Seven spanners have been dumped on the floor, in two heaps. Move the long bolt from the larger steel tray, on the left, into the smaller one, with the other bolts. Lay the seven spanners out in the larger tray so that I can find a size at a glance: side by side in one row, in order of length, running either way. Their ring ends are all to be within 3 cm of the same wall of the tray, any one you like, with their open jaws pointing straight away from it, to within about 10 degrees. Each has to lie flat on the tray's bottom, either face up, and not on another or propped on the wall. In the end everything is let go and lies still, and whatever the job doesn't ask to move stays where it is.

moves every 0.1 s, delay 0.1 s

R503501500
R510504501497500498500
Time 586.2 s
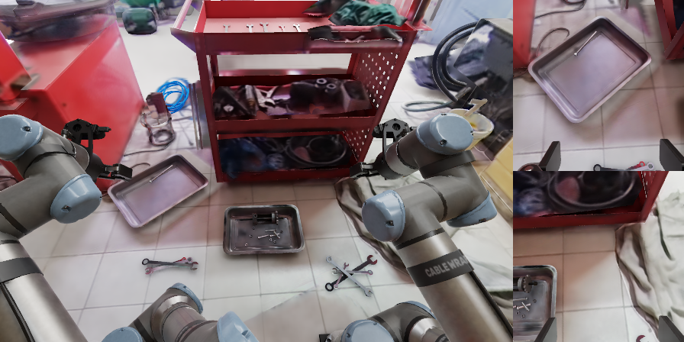C546 R583639378500588547600499502088 L401637371499587549600500504088

R522508501493500497500
R537514502489499495500
R553519500484499495500
R568524497480498495500
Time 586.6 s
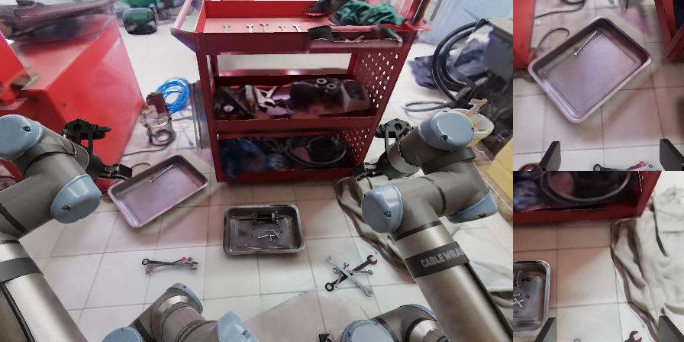C546 R589642378503591541600496502088 L401637371499587549600500504088

R583530493477498498500
R595535486474497501500
R605539477473497506500
R612542467474497510500
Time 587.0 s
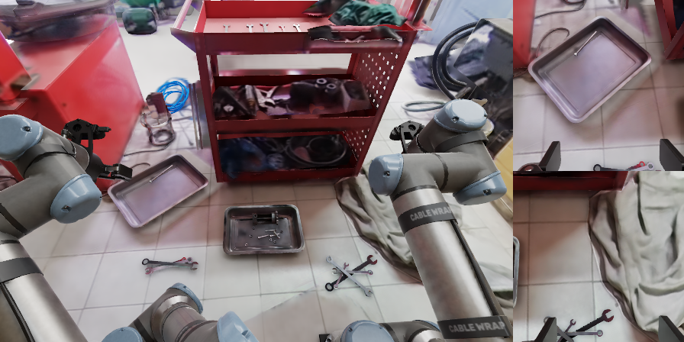C546 R609649377505597522600494505088 L401637371499587549600500504088

R616544456477498515500
R589534463483499513500
R589535455486499517500
R587536448489500519500
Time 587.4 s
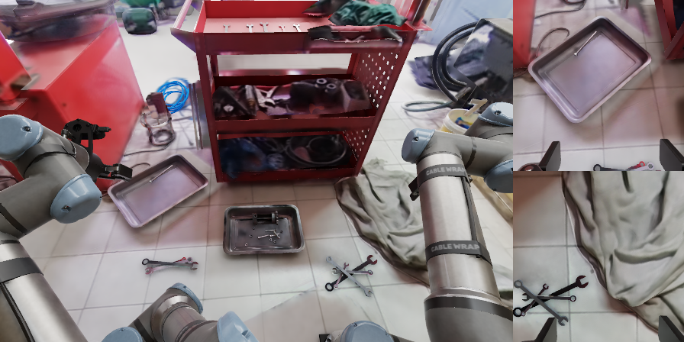C546 R634659370495600504600505507088 L401637371499587549600500504088

R589539439492501522500
R588540432495501523500
R581538430498502523500
R570534433501503521500
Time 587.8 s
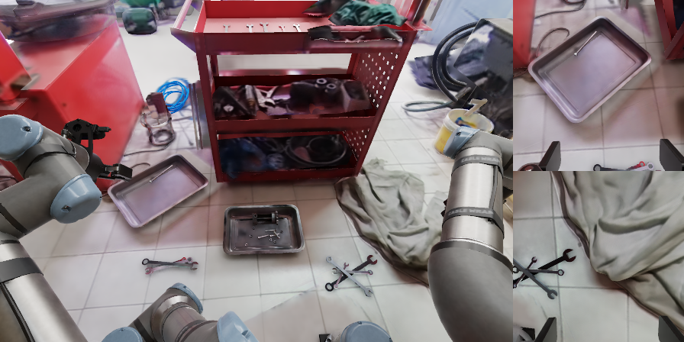C546 R656668356477597496597523505088 L401637371499587549600500504088

R556528442502503517500
R540521456503502513500
R525514471502502508500
R514508483502501505500
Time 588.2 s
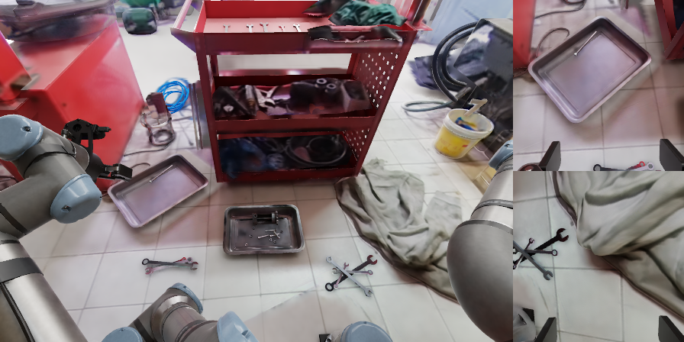C546 R668674345465594497594535504088 L401637371499587549600500504088

R507504491
R504502496
R502501498
hold
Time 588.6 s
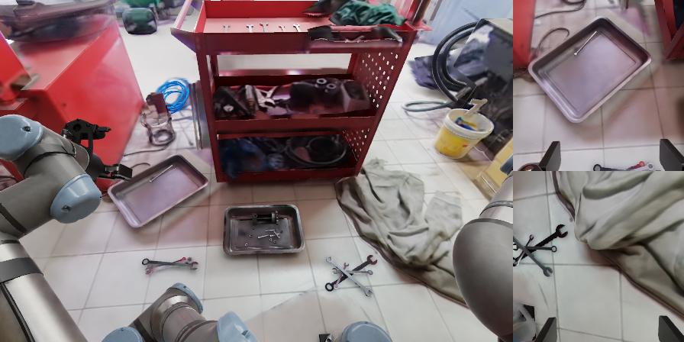C546 R671675342462593499593538503088 L401637371499587549600500504088

hold
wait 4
L498500502
L494500508499502500500
L487500517497503501500
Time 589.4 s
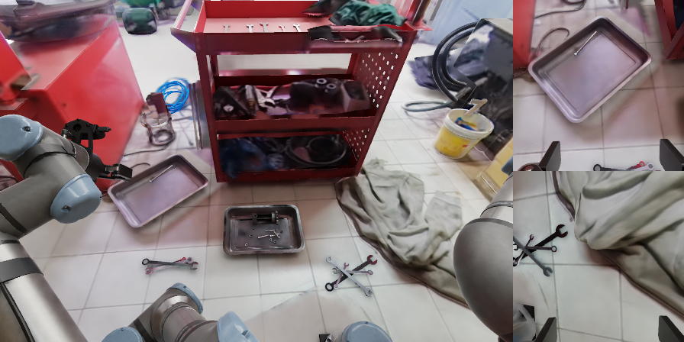C546 R671676341462592499592538503088 L401637371499587548600499504088

L478501530495506501500
L469504544493508502500
L462511558491511502500
L456519573489513503500
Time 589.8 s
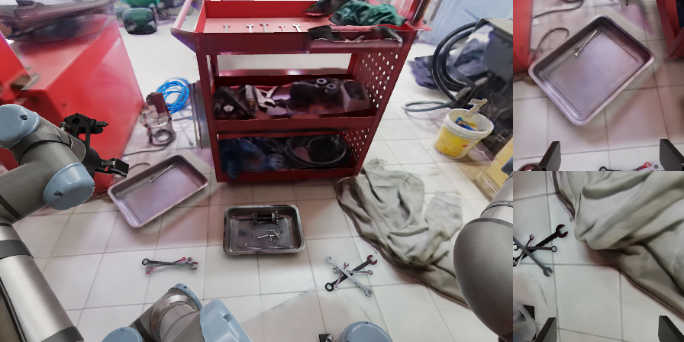C546 R671676341462592499592538503088 L395638379501590544600500499088

L453531587487515504500
L452545600486517504500
L455560611485519505500
L467551588488515504500
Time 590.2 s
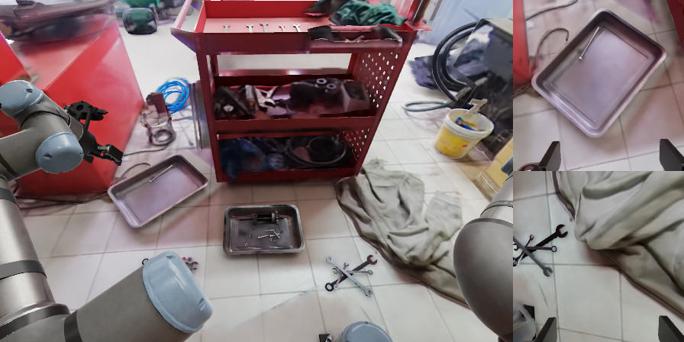C546 R671676341462592499592538503088 L383645399503594534599501486088

L472564593488516504500
L478579597488516504500
L484565577490513503500
L488581585489515504500
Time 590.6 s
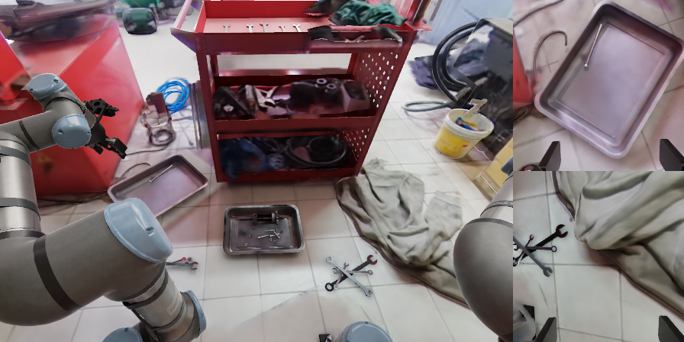C546 R671676341462593499592538503088 L375661421505597523596502473088

L494595588489516504500
L497579570491513504500
L503592573490514504500
L508601571490514504500
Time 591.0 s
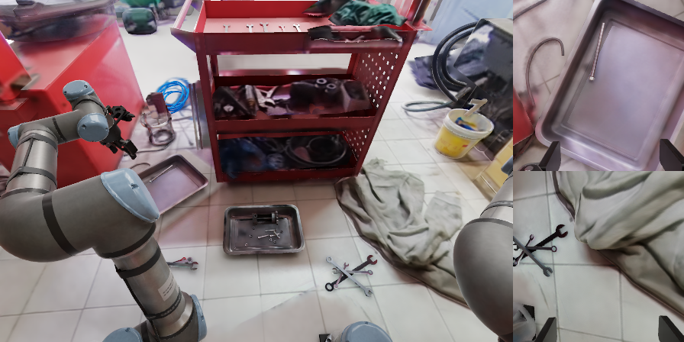C546 R671676341462593499592538503088 L373679438504599515593502462088

L513612571490515505500
L512590555492512504500
L514589549492512504500
L515582542493511503500
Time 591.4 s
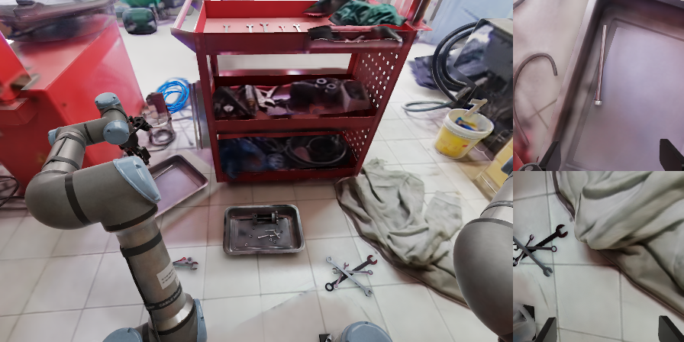C546 R671676341462593499592538503088 L375705455502600506587501451088

L515575535494509503500
L513560527495507502500
L509541518497505501500
L506524511498503501500
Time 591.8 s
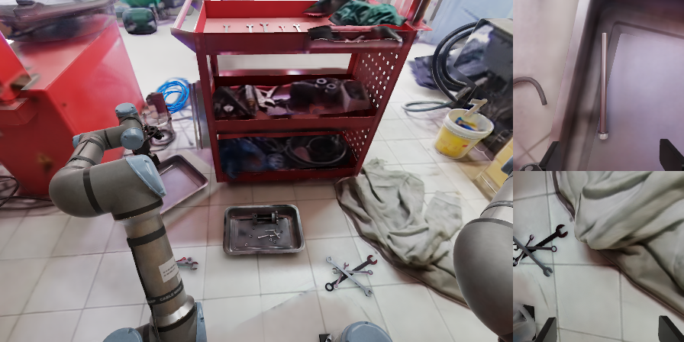C546 R671676341462593499592538503088 L378722463500600501583500445088

L503513506
L501506503
L500503502
L500502502
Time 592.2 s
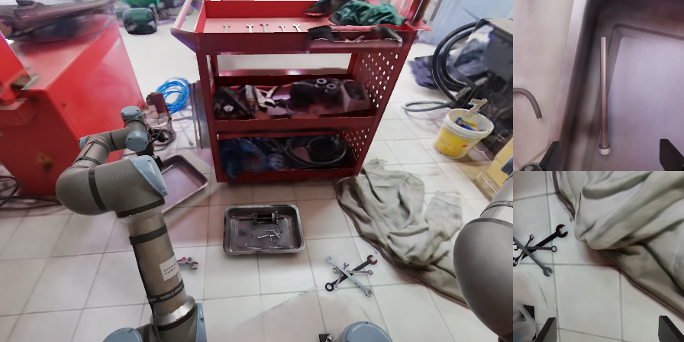C546 R671676341462593499592538503088 L379725465500600500583500444088

hold
hold
hold
hold
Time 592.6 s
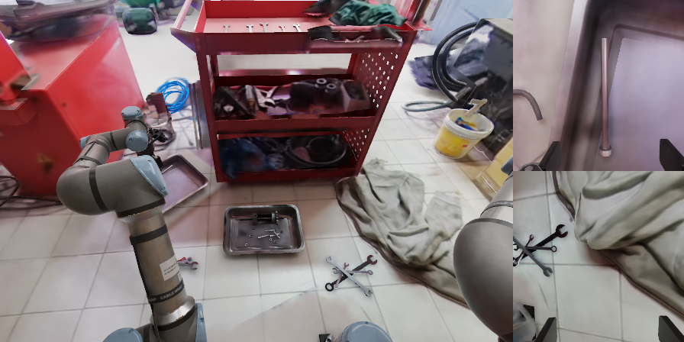C546 R671676341462593499592538503088 L379725465500600500583500444088

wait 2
L503501504500500500460
L505504508500500500460
L507506511500500500460
L508509512
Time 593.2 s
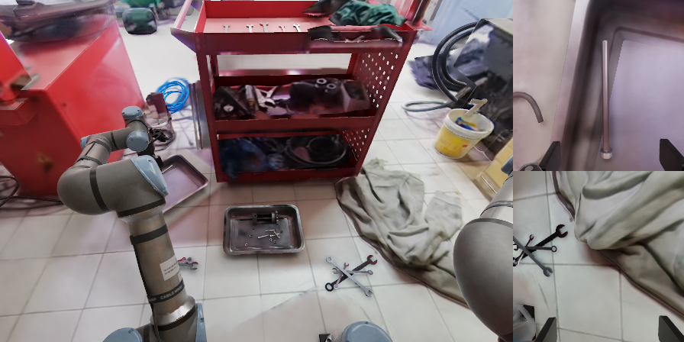C546 R671676341462593499592538503088 L379725466500600500583500444080

L507511511500499500460
L506513509500499500466
L504515506500499500477
L503515504500500500477
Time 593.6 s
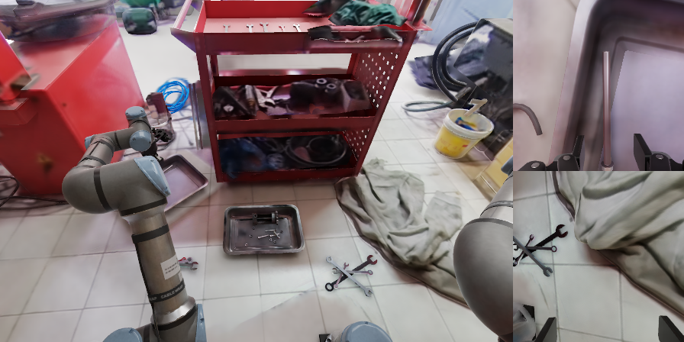C546 R671676341462593499592538503088 L381728469500600500583500444035

L501515502500500500490
L501514501
L500513500
L501513499
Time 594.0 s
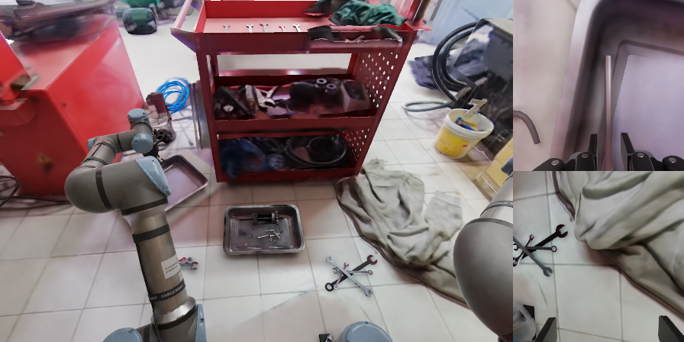C546 R671676341462593499592538503088 L381731470500600500583500444024

L500512499
L501511499
L500509499
L500509499
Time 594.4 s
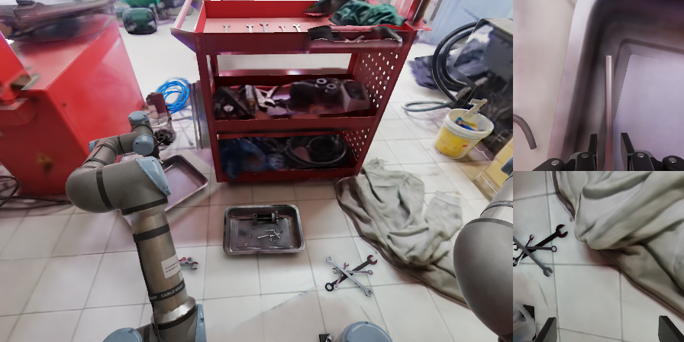C546 R671676341462593499592538503088 L381733470500600500583500444024

L500508499
L500508499
L500508499
L501507499
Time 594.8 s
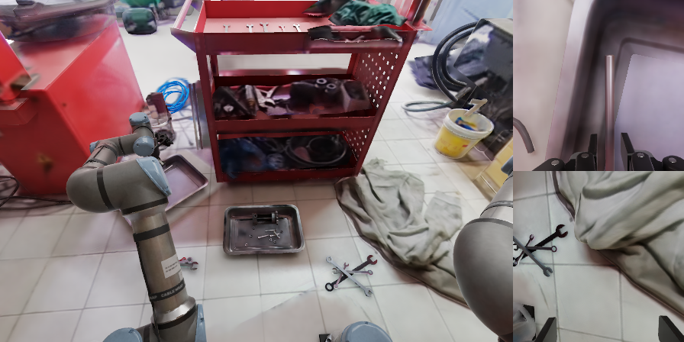C546 R671676341462593499592538503088 L381735470500600500583500444024

L501506499
L501505499
L500505499
L500505499
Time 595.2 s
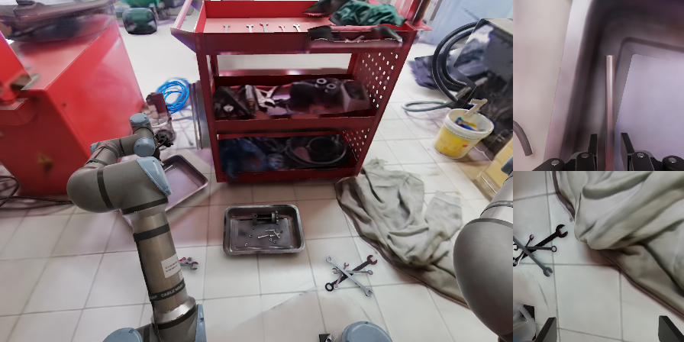C546 R671676341462593499592538503088 L381736470500600500583500444024

L500505499
L500504499
L500504499
L500504499
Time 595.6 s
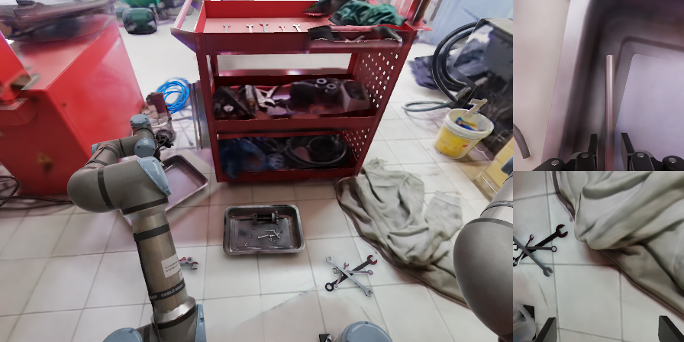C546 R671676341462593499592538503088 L381737470500600500583500444024

L500504499
L500504499
L500504499
L500504499
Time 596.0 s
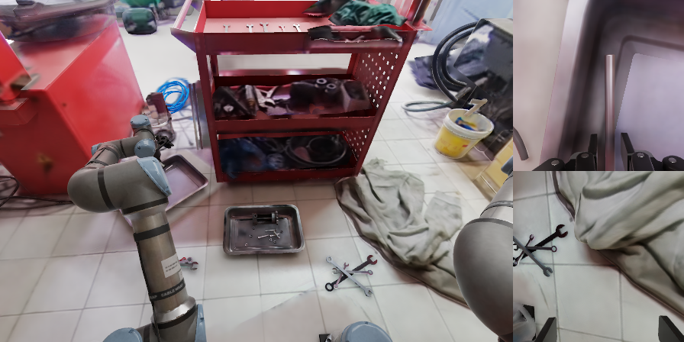C546 R671676341462593499592538503088 L381738470500600500583500444024

L500503499
L500502499
hold
hold
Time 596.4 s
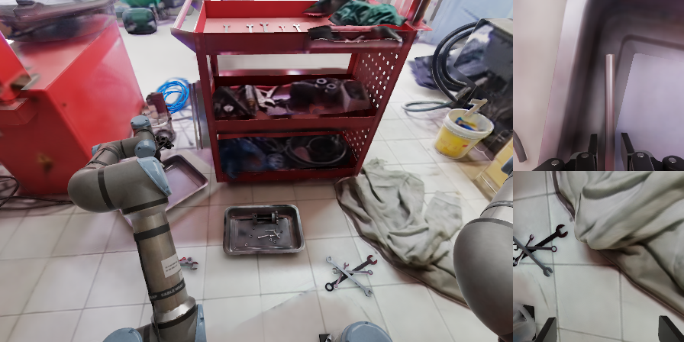C546 R671676341462593499592538503088 L381739470500600500583500444024

hold
L500500500500500500476
L500500500500500500476
L500500500500500500476
hold
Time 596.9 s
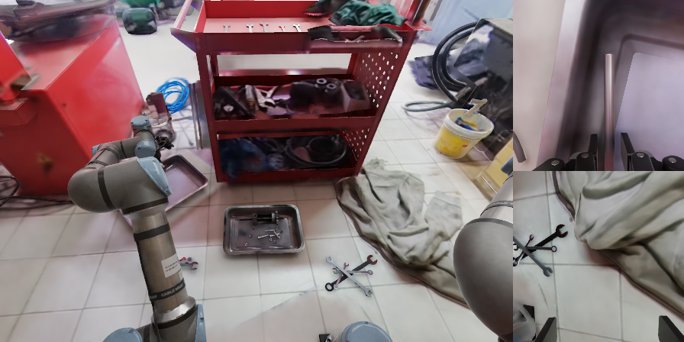C546 R671676341462593499592538503088 L381739469500600500583500444017

L500500500500500500490
L500500500500500500492
L500500500500500500492
L500500500500500500492
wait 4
L500498500
L500495500
L500487500
L500479500
L500462500
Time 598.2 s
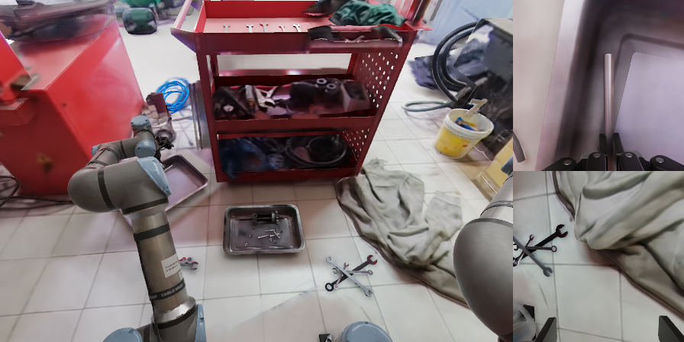C546 R671676341462593499592538503088 L381739469500600499583500444009

L499447501
L505435493501496500492
L511426484501491500492
L520425469501483500492
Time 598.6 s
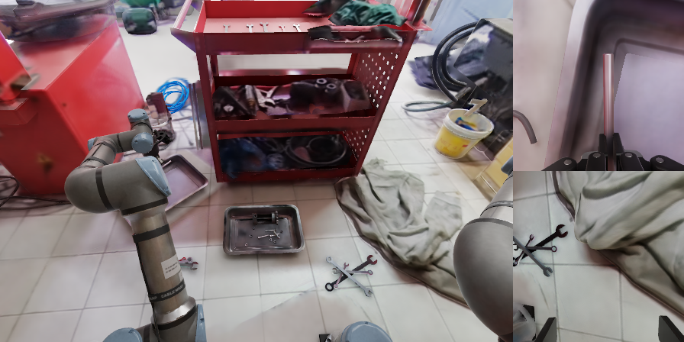C546 R671676341462593499592538503088 L382727468500600499584500445009

L529427457500477500492
L525446462500480500492
L530450455500477500492
L533452450500475500492
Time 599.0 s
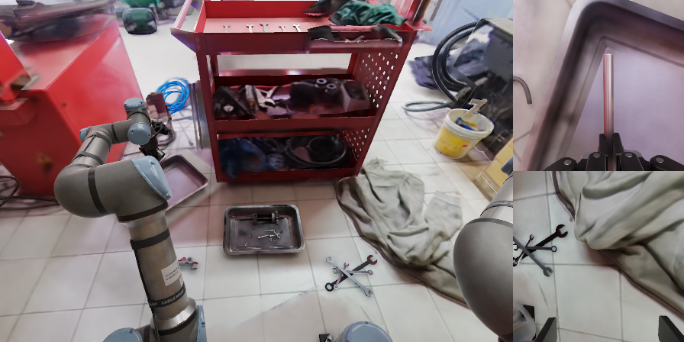C546 R671676341462593499592538503088 L388711460500600499592500460009

L538450442500471500492
L542447436500469500492
L534458450500475500492
L535457448501475500492
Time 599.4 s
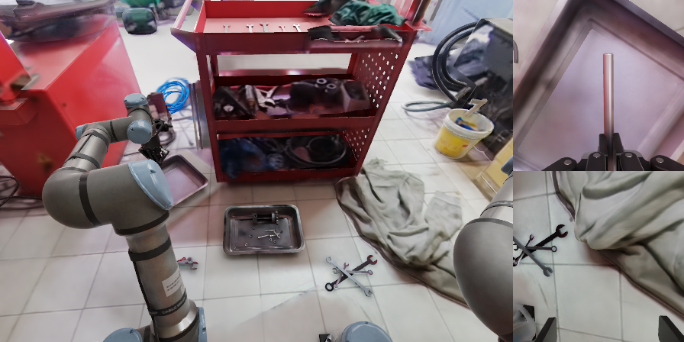C546 R671676341462593499592538503088 L396701448500600499598500480009

L536456446501474500492
L540452440501471500492
L543448435500468500492
L534459449500475500492
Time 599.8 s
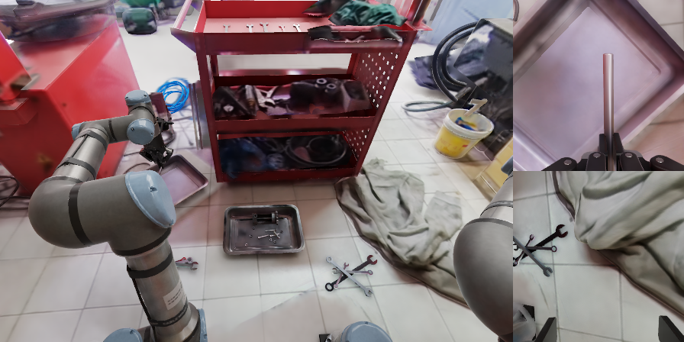C546 R671676341462593499592538503088 L406689434500600500600500505009

L523472464500483500492
L513483479500490500492
L507491489500495500492
L504495495
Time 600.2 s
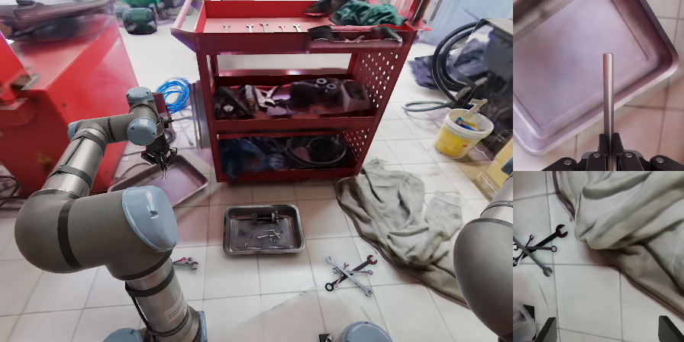C546 R671676341462593499592538503088 L412683426500600499598500519009

L502497497
L501498499
hold
hold
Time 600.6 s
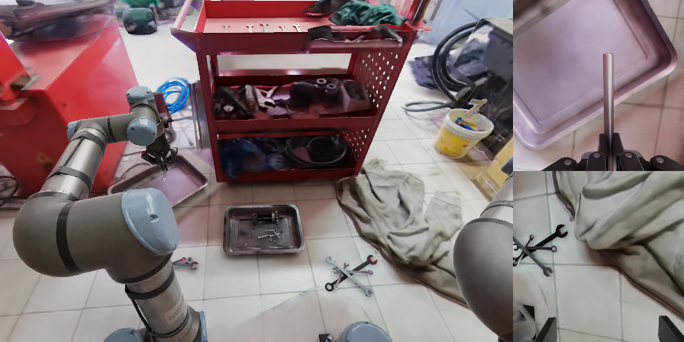C546 R671676341462593499592538503088 L413682425500600499598500521009

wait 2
L510506499
L540522492
L580544479
L622568459
L606559462
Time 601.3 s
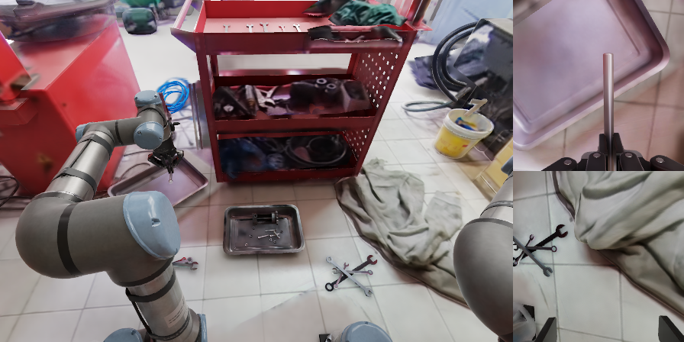C546 R671676341462593499592538503088 L425688423500600499598500520009

L625571441
L592553452
L605563431500501500492
L578547444
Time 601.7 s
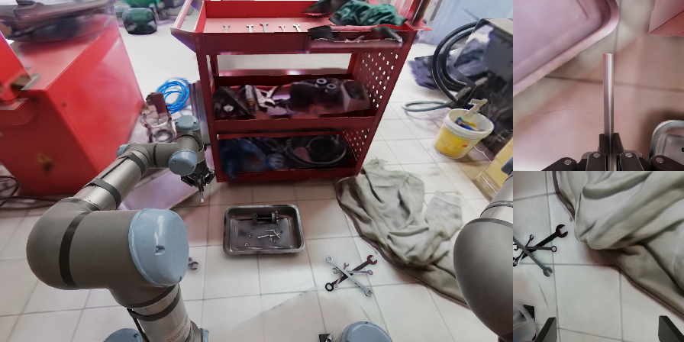C546 R671676341462593499592538503088 L453704412500600499598500520009

L586554427
L581554420
L569547426
L549534444
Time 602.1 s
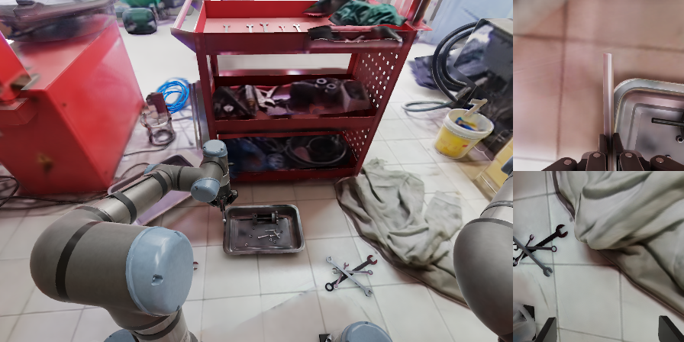C546 R671676341462593499592538503088 L474717396500600499598500519009

L529521464
L515511480
L507506490
L503502496
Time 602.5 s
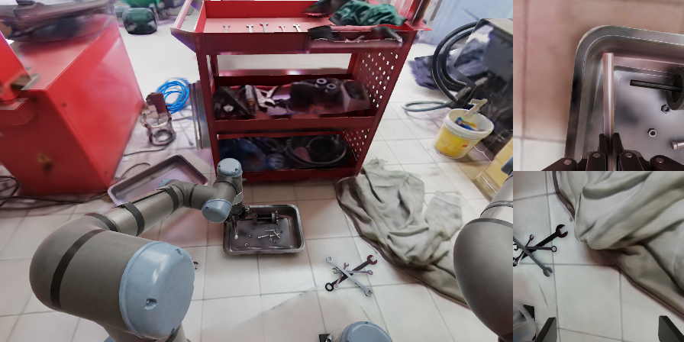C546 R671676341462593499592538503088 L481722387500600499598500519009

hold
L498498503
L497498504
L497498504
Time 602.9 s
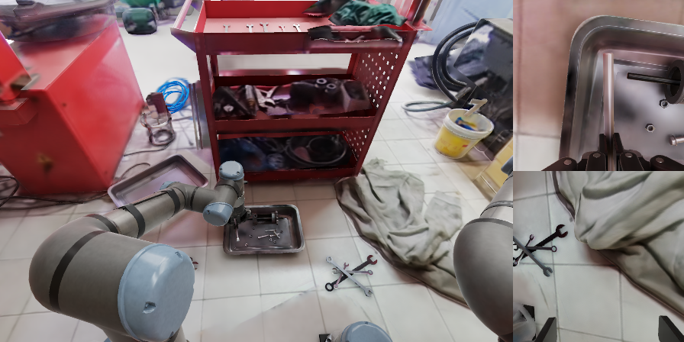C546 R671676341462593499592538503088 L482722386500600499598500519009

L497498504
L498499503
L499499501
hold
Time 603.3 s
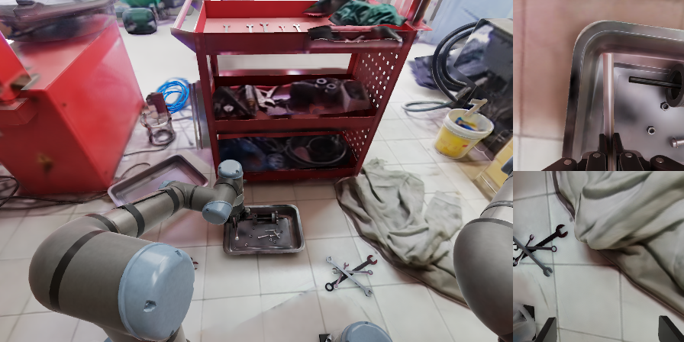C546 R671676341462593499592538503088 L481722387500600500598500519009

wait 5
L502506497
L503512495
L503511496
L503515496
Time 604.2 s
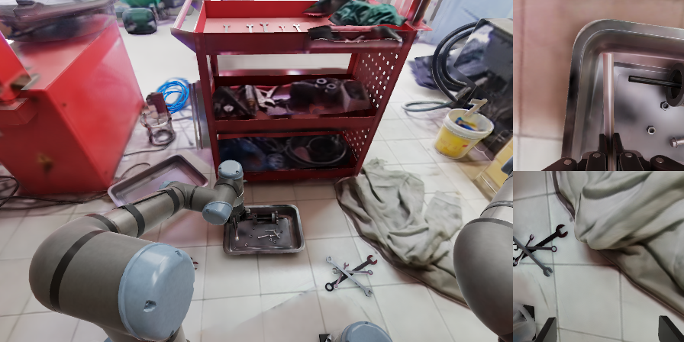C546 R671676341462593499592538503088 L482723386500600500598500519009

L503517496
L503520496
L502522496
L501519497
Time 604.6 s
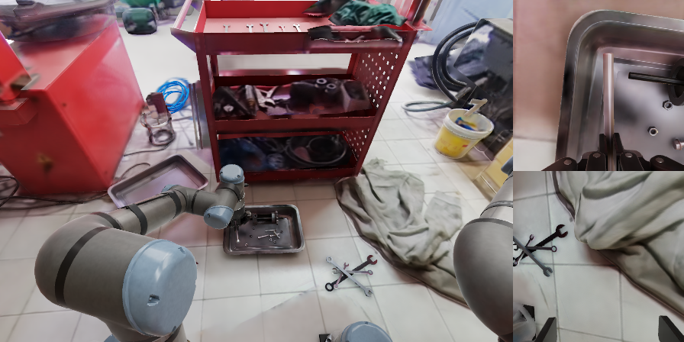C546 R671676341462593499592538503088 L482727385500600500598500519009

L501515498
L500515499
L500516500
L500517500
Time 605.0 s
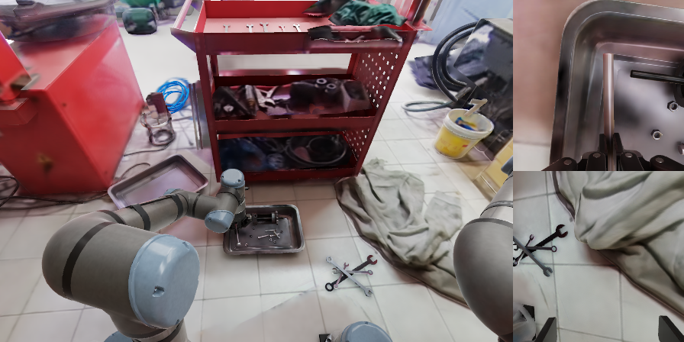C546 R671676341462593499592538503088 L483731385500600500598500519009

L500517500
L500516500
L500514500
L500512500
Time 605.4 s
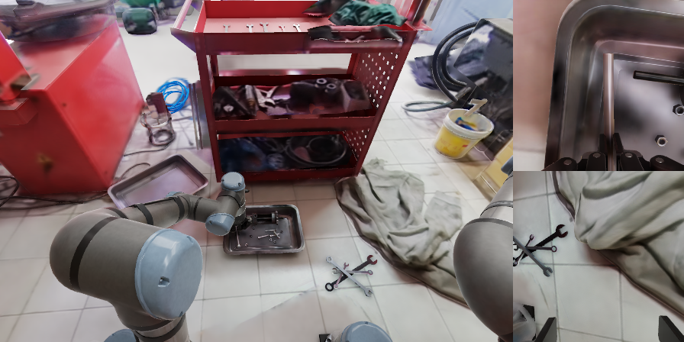C546 R671676341462593499592538503088 L483735385500600500598500519009

L500510500
L499508500
L499506500
L499505500
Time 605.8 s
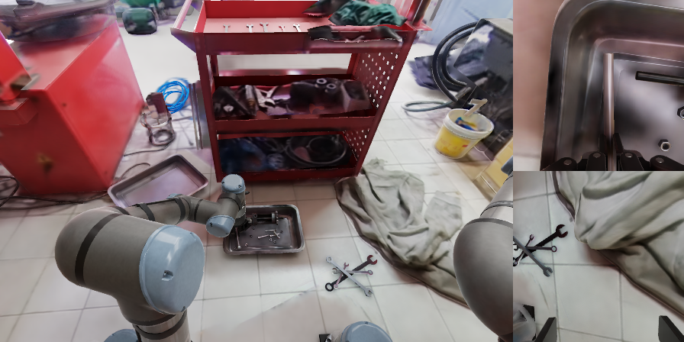C546 R671676341462593499592538503088 L483737385500600500598500519009

L499504500
L500503500
L500502501
L500501501500500500514
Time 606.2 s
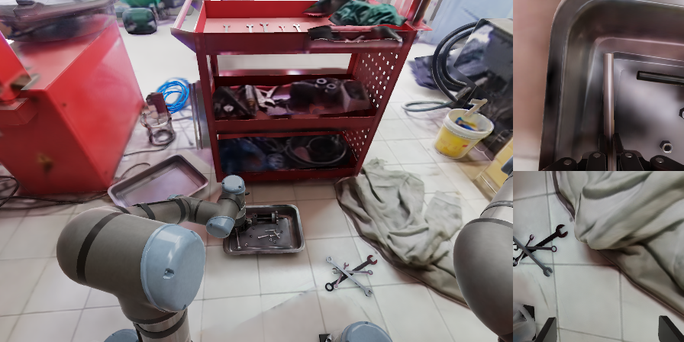C546 R671676341462593499592538503088 L483737385500600500598500519009

L499501501500500500509
L499500501500500500509
L500500501500500500509
hold
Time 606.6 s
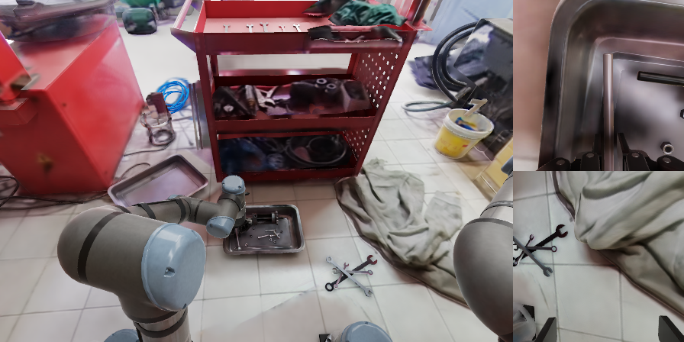C546 R671676341462593499592538503088 L483738385500600499598500519018

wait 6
L500498499
L500495499
L500487499
L500479500
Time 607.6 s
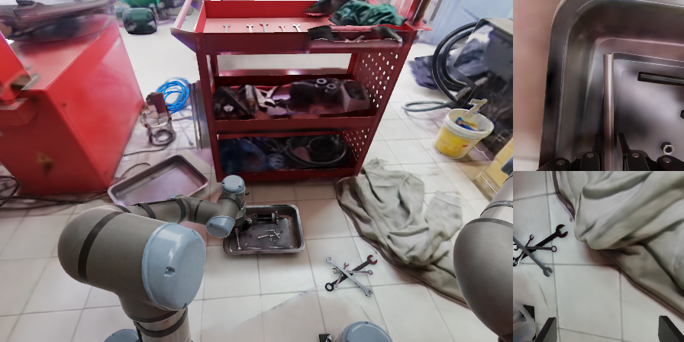C546 R671676341462593499592538503088 L483737385500600499598500519018

L500464500
L500451500
L510438499501496500509
L520429498501492500509
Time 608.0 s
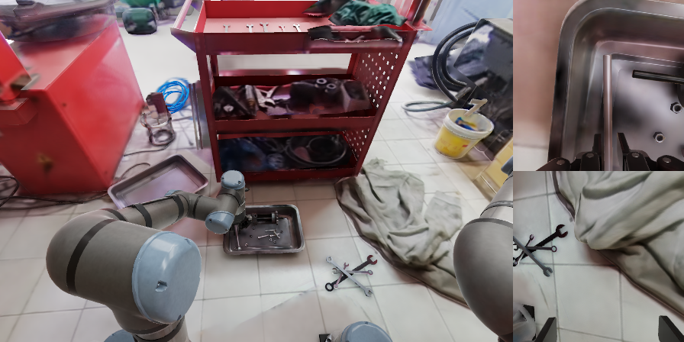C546 R671676341462593499592538503088 L483728385500600499598500519018

L538428495501484500509
L552429493501477500508
L564434492500472500500
L552451493500477500500
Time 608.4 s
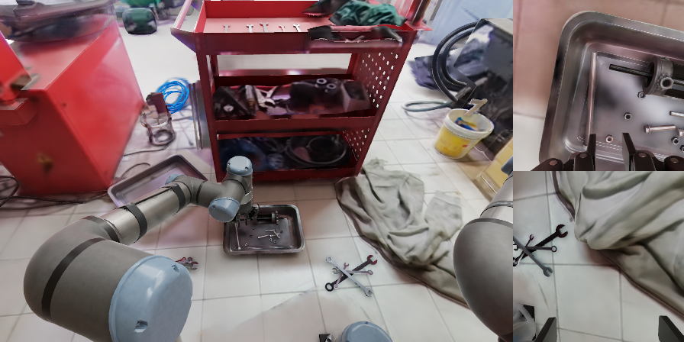C546 R671676341462593499592538503088 L492712384500600500594500533027

L557454492500475500500
L562456491500474500500
L570453491500471500500
L576450490500468500500
